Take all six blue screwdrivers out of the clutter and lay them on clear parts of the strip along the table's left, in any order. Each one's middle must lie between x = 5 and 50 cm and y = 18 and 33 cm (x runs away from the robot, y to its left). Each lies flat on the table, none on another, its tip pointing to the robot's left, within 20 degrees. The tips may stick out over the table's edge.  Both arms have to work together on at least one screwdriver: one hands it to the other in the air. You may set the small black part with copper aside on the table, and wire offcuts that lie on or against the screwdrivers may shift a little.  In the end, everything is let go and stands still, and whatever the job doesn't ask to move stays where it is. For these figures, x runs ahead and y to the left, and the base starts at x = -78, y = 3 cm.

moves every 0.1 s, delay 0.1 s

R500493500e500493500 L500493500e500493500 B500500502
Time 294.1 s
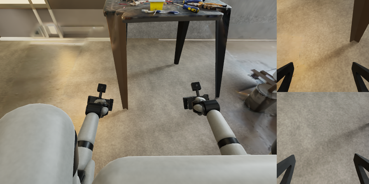C546 R584660383508568573599484504090e576605266 L447658383489566574598521496089e457605265

R503486500e500486500 L499485501e500486500
R503480500e500480500 L499479501e500480500
R503478500e501478500 L500477501e500478500
R503477500e501477500 L500477500e500477500
R502477500e500477500 L500477500e500477500
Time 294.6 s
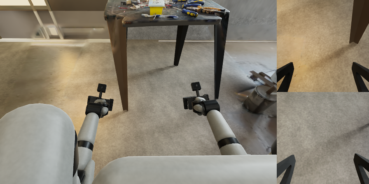C546 R582657384508568573599484505090e576602267 L446655383488566574598521497089e457602265

R502477500e500477500 L500477500e500477500
R503477500e500477500 L499477500e500478500
R503477500e500477500 L499478500e500478500
R502477500e500477500 L500478500e500478500
R502477500e501477500 L500478500e500478500
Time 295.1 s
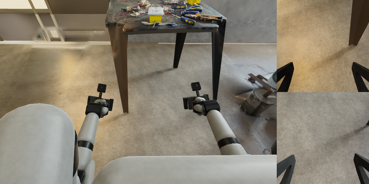C546 R581658383508568573599484504090e573603266 L445656383489566574598521496089e455603265

R503477500e501477500 L500478499e500478500
R502477500e500477500 L500478500e500477500
R502477500e500477500 L500477500e500477500
R502477500e500477500 L500477500e500477500
R503477500e500477500 L499477500e500478500
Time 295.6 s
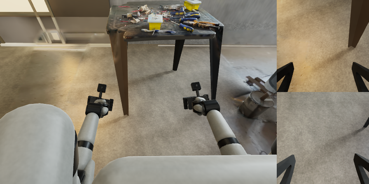C546 R580658384508568573599484504090e572603267 L443657383489566574598521496089e454603266

R503477500e500477500 L499477500e500478500
R502478500e500477500 L500477500e500478500
R502478500e500477500 L500477500e500478500
R502477500e500477500 L500477500e500478500
R502477500e500477500 L501477500e500478500
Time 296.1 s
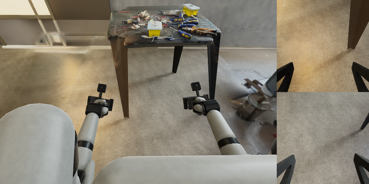C546 R578652384508568573599484503090e570597268 L442651385489566574598521496089e451597267

R502477500e501477500 L501477501e500477500
R502477500e500477500 L500478501e500477501
R502477500e500477500 L499478500e500478500
R502478500e500477500 L499478499e500478500
R502478500e500477500 L500477500e500478500
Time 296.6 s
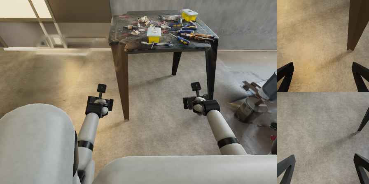C546 R576655384508568573599484504090e569600268 L440654384489566574598521496089e450600266

R502477500e500477500 L500477500e500478500
R502477500e500477500 L500477500e500478500
R502477500e500477500 L500477501e500478500
R502478500e500477500 L500477501e500478501
R502478500e500477500 L500477500e500478500
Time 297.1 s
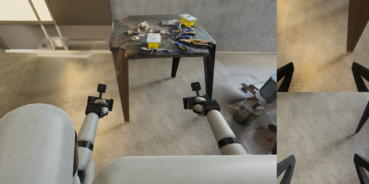C546 R581658383509568573599484503090e573603267 L445656384489566574598521495089e454603266

R502477500e500477500 L500477500e500478500
R502477500e501477500 L500478500e500477500
R502477500e501477500 L501477500e500477500
R502477500e500477500 L501477500e500478500
R502477500e500478500 L499477500e500478500
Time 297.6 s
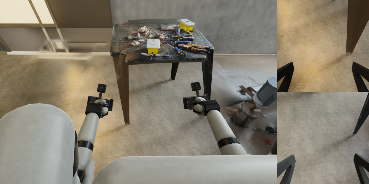C546 R585660384507568573599484505090e578605268 L448659382488566574598521497089e460605265

R502478500e500478500 L499477501e500478501
R501478500e500477500 L500478500e500477501
R502477500e500477500 L500478500e500477500
R502477500e500477500 L499477500e500477500
R502477500e500477500 L499477500e500478500
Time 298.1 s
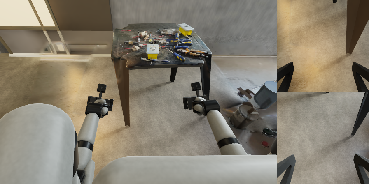C546 R579656385508568573599484504090e572601269 L443654385489566574598521496089e453601267

R502478500e501477500 L500477500e500478500
R502478500e501477500 L500477501e500478500
R502477500e500477500 L500477500e500478500
R501477500e500477500 L500477500e500477500
R502477500e500477500 L501477500e500477500
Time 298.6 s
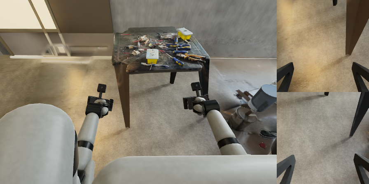C546 R581661384508568573599484504090e574606267 L445659383488566574598521497089e456606265

R502477500e500478500 L500477501e500478500
R502478500e500478500 L499477501e500478500
R502478500e500477500 L500477500e500478500
R502477500e500477500 L501477500e500477500
R502477500e500477500 L500477500e500477500
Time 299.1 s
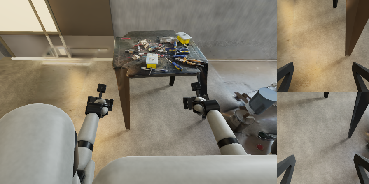C546 R579657382508568573599484504090e572602266 L443656381488566574598521497089e454602264

R502481500e500481500 L499481500e500482500
R502489500e501488500 L500489500e500489500
R502495500e500494500 L500495500e500494500
R502498499e500495500 L499498500e500496500
R502499499e500496501 Le501496500
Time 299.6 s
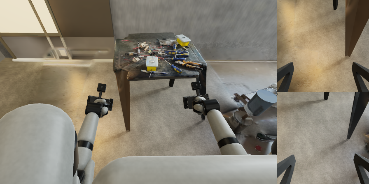C546 R584655387508567574599484504090e577601270 L447654387488566574598521496089e458601269

R503500499e500496501 Le501496500
R502499499
R501498500
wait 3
R500496498499496498460 L506495495498504501460
R499493497499491496460 L513492491497508503460
R499487494498483493464 L526483485495516505470
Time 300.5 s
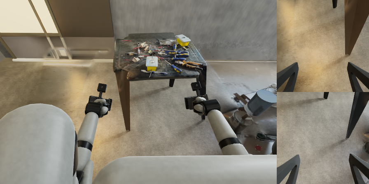C546 R584655386507568573598482507065e579600270 L448653386490567573597522493065e455601268

R498484490497478490484 L533483476492522506490
R501480487496473487500 L538477471491527508500
R500479486495470486500 L540474468490529511500
R502477487495469485500 L543472467490531512500
R501472490496468485500 L541466472491531511500
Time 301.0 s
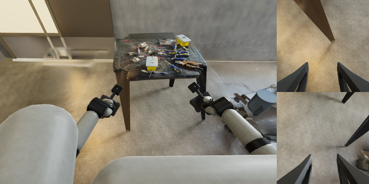C546 R581650380490573567584470545038e596593265 L468646373510578562585526453044e442595263

R500472489496467485500 L539466473491530511500
R501474489496468485500 L539466473491530511500
R500475488496468486500 L540465474492531511500
R499474488496468486500 L540463477493531511500
R499474488496468486500 L541463478493530510500
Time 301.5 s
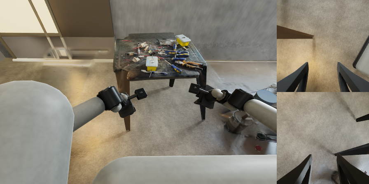C546 R580638373473584548531461586038e615571267 L495632353525592531535521409044e428571277

R499474488496468486500 L543463478493530510500
R499474487496468486500 L547462479493530509500
R499475487496468485500 L548463478493531509500
R499476488496468485500 L542468482494527507500
R500476488495469486500 L536473485495522505500
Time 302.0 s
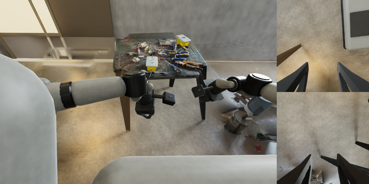C546 R578627366473593525469467589038e620556270 L516617337518598501482504402044e435549295

R500476488495469486500 L523483491497514504500
R499475489496469486500 L515490493499510503500
R497476489496468487500 L507495498500505501500
R496476489496469487500 L503497500
R497479492497474489500 L502497501
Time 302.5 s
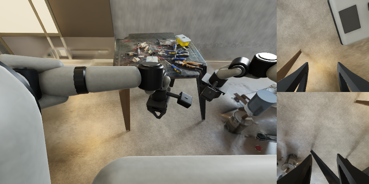C546 R578616358488599504420488558038e619549276 L525612333513599493464498407044e442543301

R496481495498478491500 L501498501
R498488497499486494500 L501498501
R498492498499491496500e497485507 L501498501
R500496499499496498500e498486505 L501498501
R500494503 L501498501
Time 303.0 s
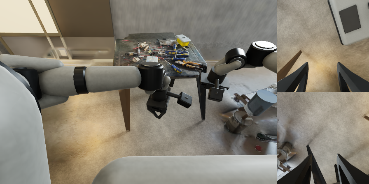C546 R577612354500600498406501534038e617546281 L525612333513599493464498407044e442543301

R501493505 L501498501
R500496503 L501498500
R500497502
R500496502
R500496502
R500497502
R500498501
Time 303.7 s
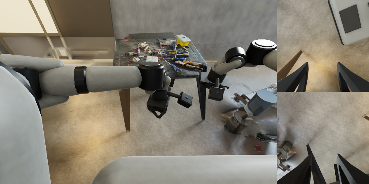C546 R577611355500600498406501534038e617544281 L525612333513599494463499407044e442543301

hold
B505499500
B510498500
B515496500
B518495500
B518495500
B518495499
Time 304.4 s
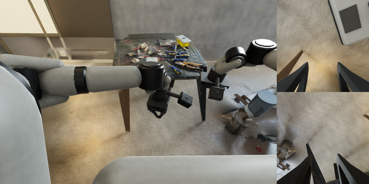C546 R573613356500600499406501533038e612547282 L521614334513599494463499407044e438545302

B518495499
B518495500
B518495500
B519495500
B519495500
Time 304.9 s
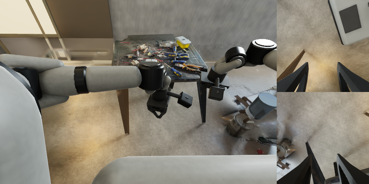C546 R572615353500600499406501533038e612549279 L521616331513599494464499407044e437547298

B519495499
B518495499
B518496499
B518496500
B518496500
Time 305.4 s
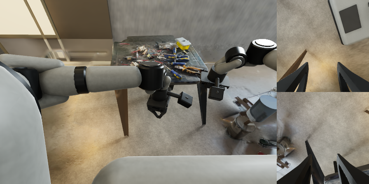C546 R574612354500600499406501533038e613545280 L522613331513599494463499407044e439544299

B519495500
B519495500
B519495500
B519495500
B518495499
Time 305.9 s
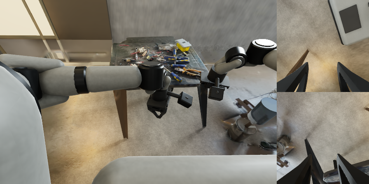C546 R575613353500600499406501533038e615546279 L524614330513599494463499407044e441545298

B518495499
B518495500
B518495500
B518495499
B518495499
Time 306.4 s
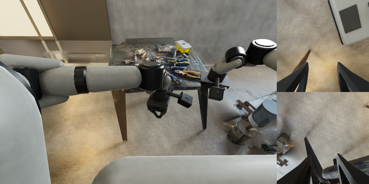C547 R571613351500600499405501532038e612547277 L520614329513599494464499407044e437545296

B518495499
B519495500
B519495500
B519495499
B519495499
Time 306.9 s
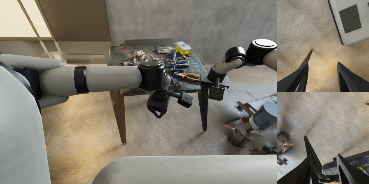C546 R577616356500600499405501532038e617550282 L526617333513599494464499407044e442548301

B518495500
B518495499
B518495499
B518496500
B518496500
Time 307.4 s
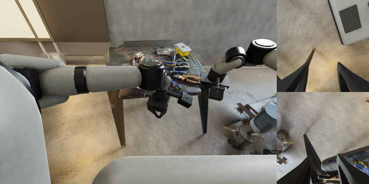C546 R574610352500600499406501533038e614544278 L523611330513599494463499407044e439542299

B518495499
B518495499
B519495499
B519495499
B519495500
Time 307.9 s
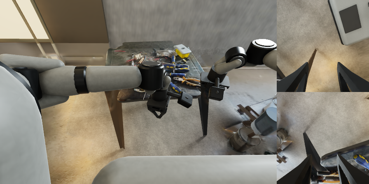C546 R574611351500600499405501533038e615545277 L523613328513599494464499407044e440543295

B519495500
B518495499
B518495500
B518495500
B518495499
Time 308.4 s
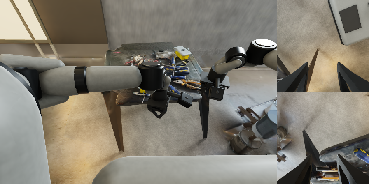C546 R575615355500600499406501533038e615549282 L524616333513599494464499407044e440547301

B519495499
B519495499
B519496499
B518496500
B518495500
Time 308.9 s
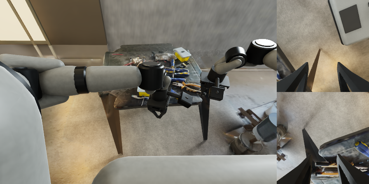C546 R572615351500600499405501533038e613549278 L521616329513599494464499407044e438547296

B518495500
B518495499
B519495499
B519495499
B519495500
